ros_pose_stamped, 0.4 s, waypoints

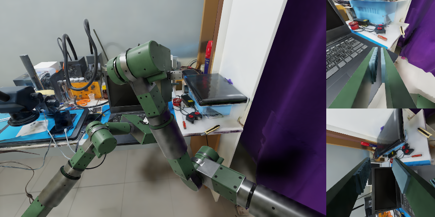R 638 -157 306, 72 -59 -37, -42 5 -91, 40. L 654 -100 75, 45 -76 -46, -86 -51 0, 6. Base. Head -12 33. Camera 133 -12 508, 83 -17 -54, -20 -98 -1
right_pose: {position: {x: 0.6377, y: -0.1569, z: 0.3056}, orientation: {x: -0.434, y: 0.703, z: -0.533, w: 0.180}}
right_gripper: {position: 0.0397}
left_pose: {position: {x: 0.6537, y: -0.0998, z: 0.0747}, orientation: {x: 0.742, y: -0.425, z: 0.450, w: 0.256}}
left_gripper: {position: 0.0063}
base: {forward: 0.0000, left: 0.0000, turn_left: 0.000}
head: {pan: -0.209, tilt: 0.575}

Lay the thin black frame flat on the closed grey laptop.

right_pose: {position: {x: 0.6377, y: -0.1569, z: 0.3056}, orientation: {x: -0.434, y: 0.703, z: -0.534, w: 0.180}}
right_gripper: {position: 0.0380}
left_pose: {position: {x: 0.6537, y: -0.0998, z: 0.0748}, orientation: {x: 0.742, y: -0.426, z: 0.451, w: 0.256}}
left_gripper: {position: 0.0050}
base: {forward: 0.0163, left: 0.0120, turn_left: 0.004}
head: {pan: -0.207, tilt: 0.574}
